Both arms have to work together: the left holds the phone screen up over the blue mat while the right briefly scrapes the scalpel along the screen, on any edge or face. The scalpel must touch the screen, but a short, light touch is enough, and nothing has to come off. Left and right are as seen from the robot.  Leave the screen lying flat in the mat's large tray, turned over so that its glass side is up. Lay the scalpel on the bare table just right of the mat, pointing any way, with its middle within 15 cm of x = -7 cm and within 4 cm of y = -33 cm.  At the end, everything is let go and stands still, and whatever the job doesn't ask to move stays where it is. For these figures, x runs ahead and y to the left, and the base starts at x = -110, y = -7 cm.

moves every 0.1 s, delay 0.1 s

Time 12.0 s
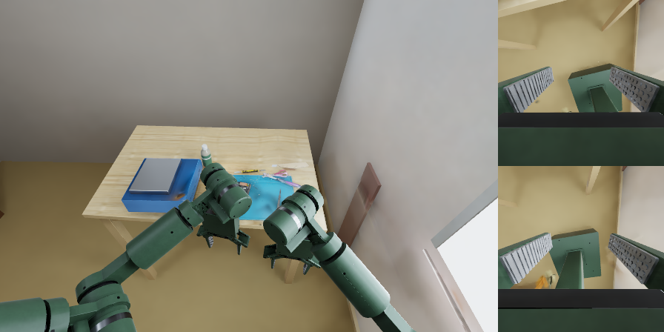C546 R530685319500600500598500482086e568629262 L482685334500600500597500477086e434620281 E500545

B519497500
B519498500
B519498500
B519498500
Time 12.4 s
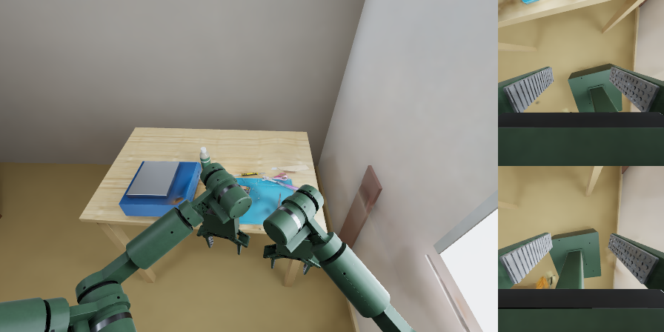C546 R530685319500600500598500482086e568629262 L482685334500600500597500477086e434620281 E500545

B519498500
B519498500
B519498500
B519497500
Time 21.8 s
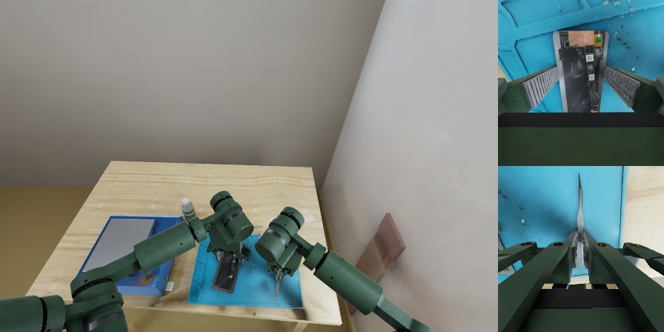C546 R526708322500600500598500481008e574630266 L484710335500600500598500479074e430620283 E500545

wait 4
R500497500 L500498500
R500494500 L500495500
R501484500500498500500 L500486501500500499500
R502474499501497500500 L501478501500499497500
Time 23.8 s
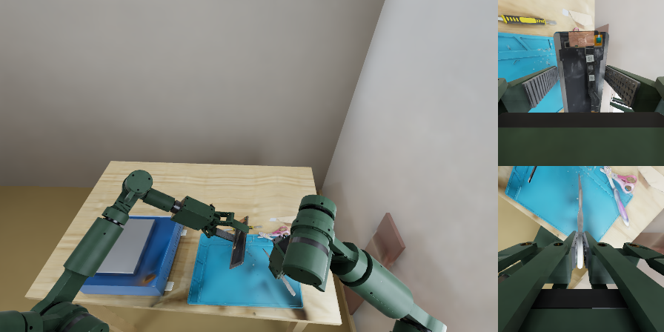C546 R521667310493599511583500555008e576628271 L496675343583556496556417492074e409633274 E500545

R489487500 L508477509497497474500
R492492501e497493510 L508477508497497474500
R496496501e502495509 L508479508497497476500
R500499501 L507480508497497479500
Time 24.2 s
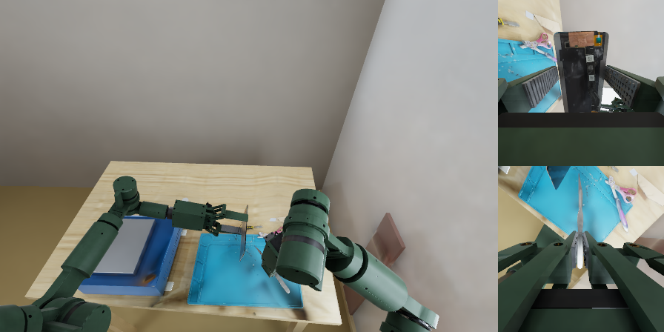C546 R517662310492599512581499559008e573625274 L500666346598520498520402498074e408631276 E500545

L505485506498498485500
L503491504499499491500
L501495502500499496500
hold
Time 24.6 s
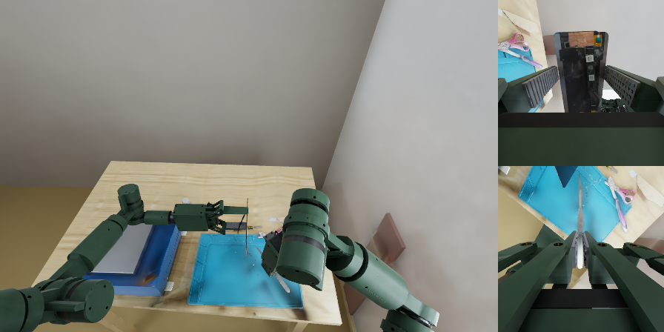C546 R517662310492599512581499559008e574625275 L502660348600501500501400500074e408627281 E500545

hold
hold
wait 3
R493499501
R485499502500501500500
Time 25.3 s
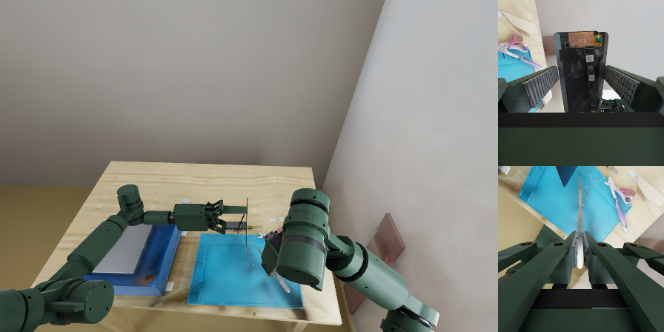C546 R517662310493599512581499559008e573624275 L502660348600500501500400500074e408627281 E500545

R486499504
R490499506
R495500510
R498500513e505492514
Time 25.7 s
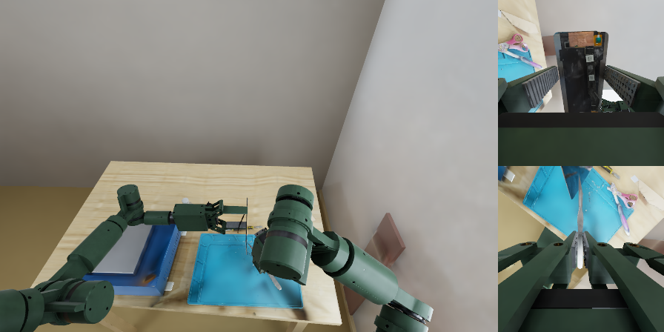C546 R512662312493599512582499558008e571622276 L502660348600500501500400500074e408627281 E500545

R499500513e507492515
R501500514
R500500514
R500500513
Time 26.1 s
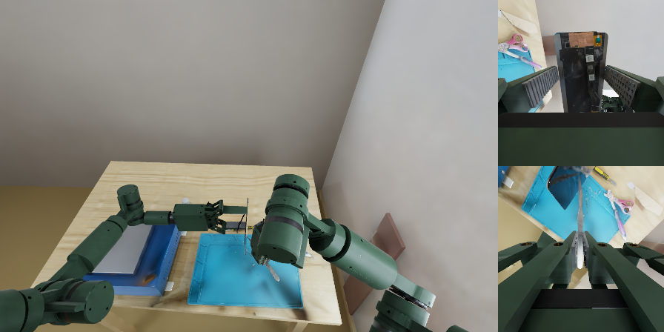C546 R511662318493599512582499558008e572619281 L502660348600500501500400500074e408627281 E500545

R500500507
R500500502
hold
hold
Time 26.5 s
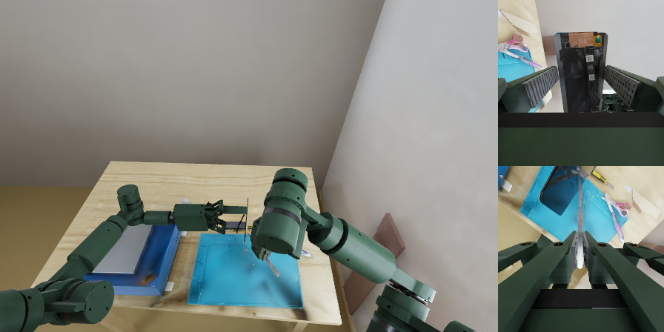C546 R511662320493599512582499558008e573618282 L502660348600500501500400500074e408627281 E500545

R505500499
R511501498
R522509495499504500500
R530516493498508500500
R537525492497512499500
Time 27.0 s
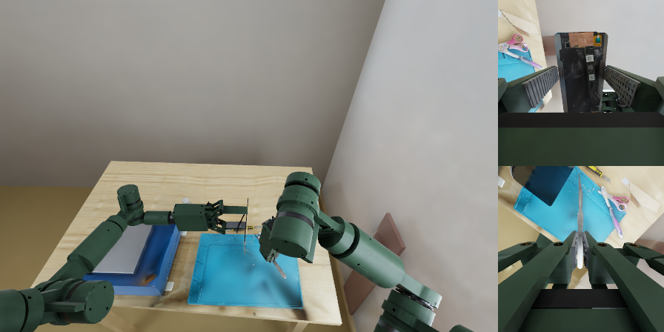C546 R518664319493599511584500555008e577622280 L502660348600500501500400500074e408627281 E500545

R541532492496515499500
R542536491496517499500
R542538491496517498500
R542538491496517498500
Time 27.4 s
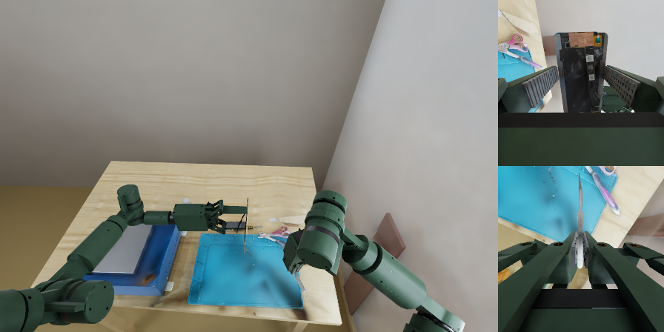C546 R535678316497600507594501534008e588631272 L502660348600500501500400500074e408627281 E500545

R543538492496518499500
R541538492496517499500
R538537492496516499500
R529534493497512499500
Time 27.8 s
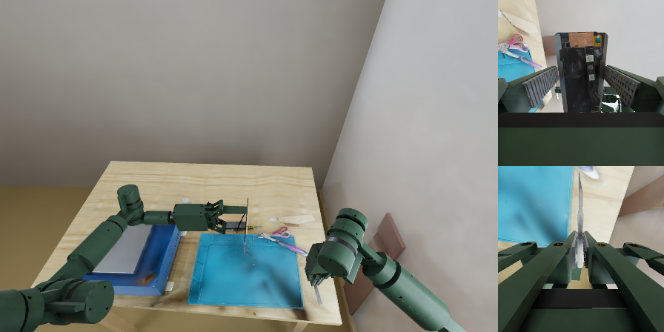C546 R553694313499600502600500509008e599638262 L502660348600500501500400500074e408627281 E500545

R521532495498509499500
R512525497499505499500
R505518498
R501511499
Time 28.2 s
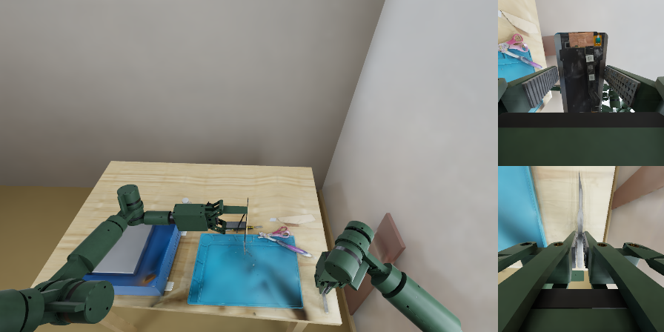C546 R560706311501600500600499498008e605640256 L502660348600500501500400500074e408627281 E500545

R500506499
R500502500
hold
R500500500500500500516
